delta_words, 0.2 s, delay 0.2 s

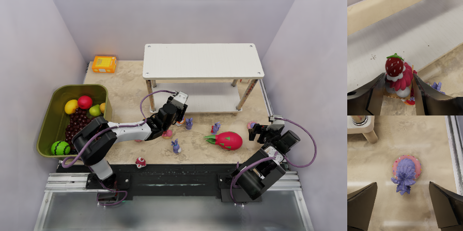R 440 883 407, -2 43 90, 100 5 -1, 85. L 36 812 501, 46 31 83, 87 7 -50, 42. Camera 954, 1 87 49, 100 -1 0

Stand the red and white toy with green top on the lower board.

R right 4 down 17 away 23 tipaway 2 tipright 2 open 1 L right 118 down 19 away 56 tipaway 2 cw 21 tipright 3 close 42
